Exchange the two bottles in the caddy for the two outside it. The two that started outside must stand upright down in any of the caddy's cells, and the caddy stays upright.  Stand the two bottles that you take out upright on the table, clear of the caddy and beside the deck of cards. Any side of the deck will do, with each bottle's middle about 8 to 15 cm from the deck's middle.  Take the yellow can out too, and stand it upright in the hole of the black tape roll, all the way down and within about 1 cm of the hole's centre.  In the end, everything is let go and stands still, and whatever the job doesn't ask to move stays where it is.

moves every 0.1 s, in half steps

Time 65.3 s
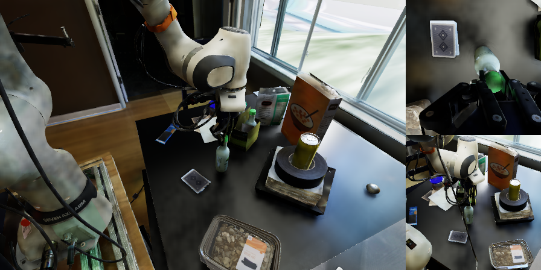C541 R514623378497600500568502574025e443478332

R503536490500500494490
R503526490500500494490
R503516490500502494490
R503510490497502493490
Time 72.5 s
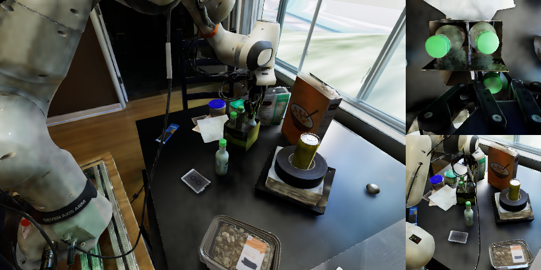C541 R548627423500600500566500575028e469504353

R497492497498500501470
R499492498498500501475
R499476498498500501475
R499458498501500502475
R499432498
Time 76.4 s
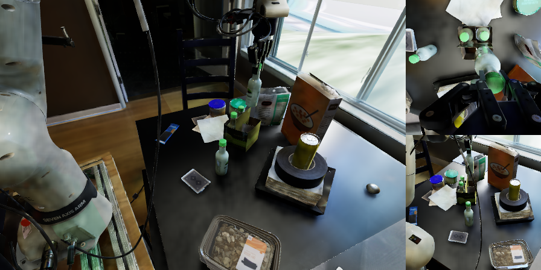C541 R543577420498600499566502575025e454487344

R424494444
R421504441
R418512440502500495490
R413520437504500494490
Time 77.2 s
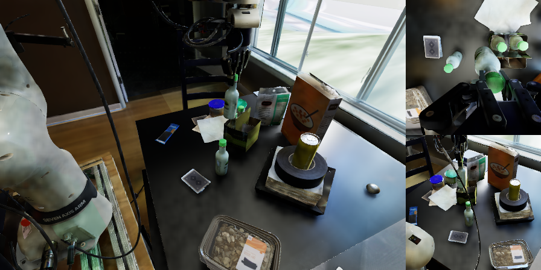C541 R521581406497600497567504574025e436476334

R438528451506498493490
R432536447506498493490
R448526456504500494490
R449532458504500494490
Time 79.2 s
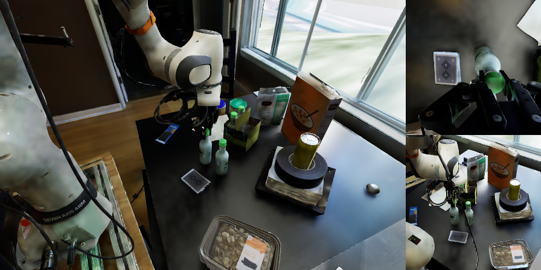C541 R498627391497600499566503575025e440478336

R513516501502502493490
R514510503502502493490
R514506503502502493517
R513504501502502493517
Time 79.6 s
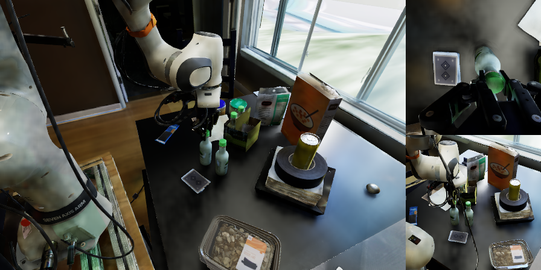C541 R498627391497600499566502575028e441478336

R512500502502502493517
R511498500500502496511
R506480500
R506460498
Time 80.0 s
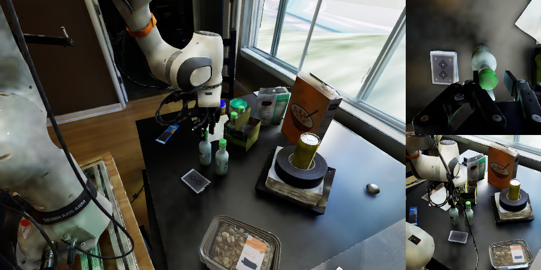C541 R500627392499600500566501575042e440478336

R503426497499500498508
R498398494499500498508
R493380494500500500530
R489370494500498500524
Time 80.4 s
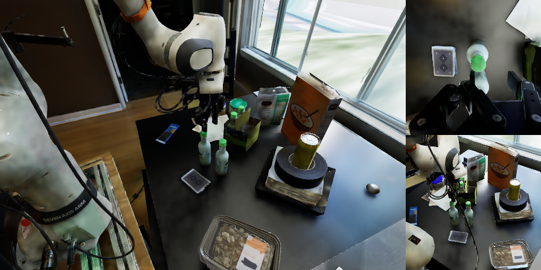C541 R502614392500600500567500574056e433475332

R484386493500498500535
R483404494501496502527
R483442494499496503518
R483472496500496504510
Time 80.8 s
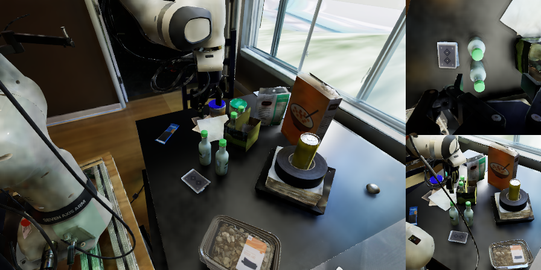C541 R502600391502600500568499574087e423472327

R484492498500496504500
R485500500500496504500
R485502500500496504500
R485502500500496504500
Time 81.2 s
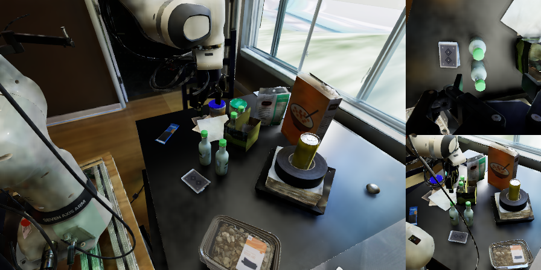C541 R501600391501600500567499574087e422472326

R487500501
R492500501
R496500500
hold
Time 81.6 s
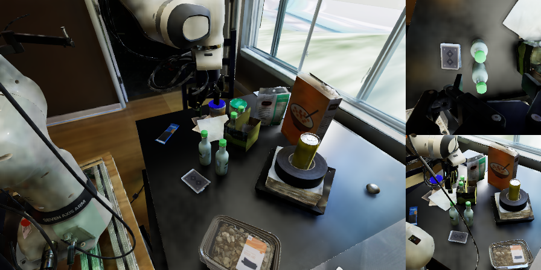C541 R500600391500600500566500575087e422472326

hold
hold
hold
hold
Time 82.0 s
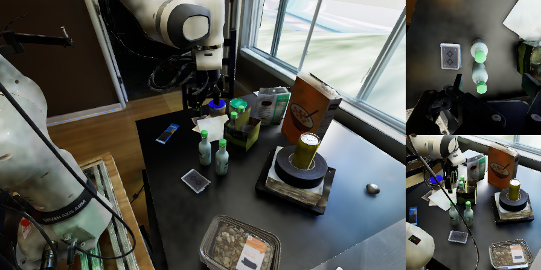C541 R500600391500600500566500575087e422472326

hold
hold
hold
hold
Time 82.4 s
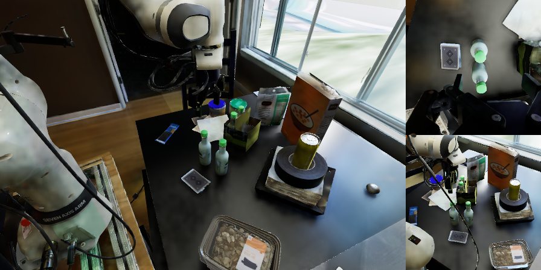C541 R500600391500600500566500575087e422472326

hold
hold
hold
hold
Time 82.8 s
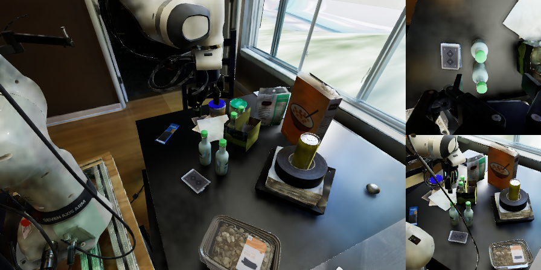C541 R500600391500600500566500575087e422472326

done
